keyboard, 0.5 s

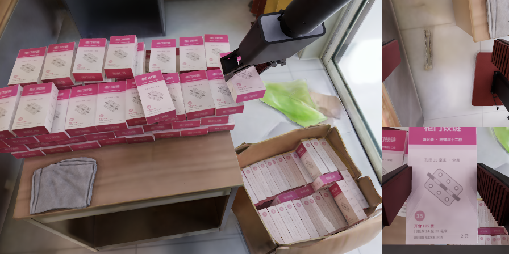R 100 434 417, -16 88 44, 97 5 25, 60. L -465 393 178, 1 100 1, 100 -1 -6, 86. Camera 1075, -2 84 54, 100 3 0

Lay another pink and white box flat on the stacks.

R> a84 f10 s12 q2 l3 x5
